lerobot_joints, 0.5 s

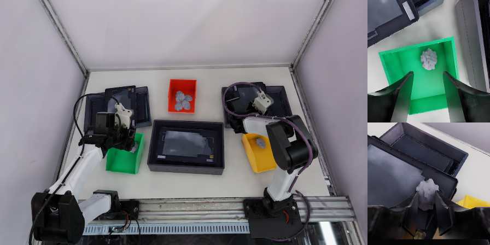R joints 20 103 52 -5 67 52, 385 -322 76, 52 -79 -31, -83 -56 2, 29. L joints -5 63 39 -30 8 12, 260 264 95, 56 -20 -80, -34 -94 0, 52. Camera -174 -1 953, 52 3 -85, -1 -100 -3
{"right_j1.pos": 20.0, "right_j2.pos": 102.7, "right_j3.pos": 51.7, "right_j4.pos": -4.5, "right_j5.pos": 67.2, "right_j6.pos": 52.1, "right_grip.pos": 33, "left_j1.pos": -5.4, "left_j2.pos": 62.8, "left_j3.pos": 39.1, "left_j4.pos": -30.5, "left_j5.pos": 8.0, "left_j6.pos": 11.7, "left_grip.pos": 60}

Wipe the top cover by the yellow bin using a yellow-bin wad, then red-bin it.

{"right_j1.pos": 22.7, "right_j2.pos": 102.6, "right_j3.pos": 66.5, "right_j4.pos": -2.9, "right_j5.pos": 61.4, "right_j6.pos": 34.7, "right_grip.pos": 14, "left_j1.pos": -5.4, "left_j2.pos": 62.8, "left_j3.pos": 39.1, "left_j4.pos": -30.5, "left_j5.pos": 8.0, "left_j6.pos": 11.7, "left_grip.pos": 61}
